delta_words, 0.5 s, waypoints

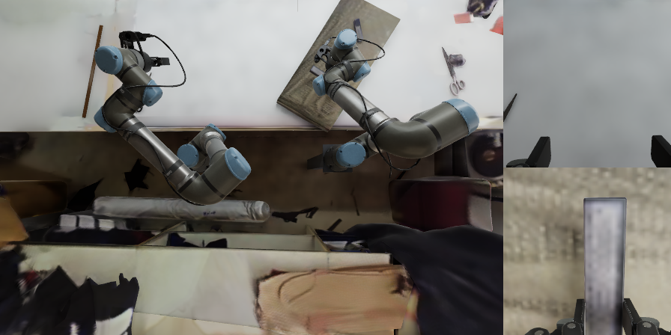R 304 1157 526, 1 100 0, 56 0 83, 34. L -469 859 480, 1 88 47, 100 0 -1, 87. Camera 1283, -8 100 4, 100 8 0

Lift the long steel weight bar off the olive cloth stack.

R right 165 down 3 near 12 tipaway 0 close 33
